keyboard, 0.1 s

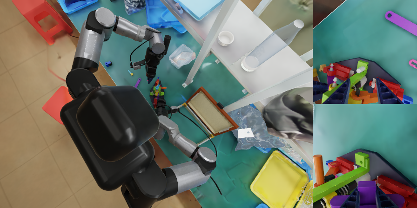R 25 978 256, 9 70 71, -5 71 -70, 22. L -56 904 369, -25 88 -40, -12 38 92, 36. Camera 1044, 0 97 23, 100 0 0

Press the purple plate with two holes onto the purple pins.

R> x22 L> a10 f13 w6 i1 q7 j4 x1
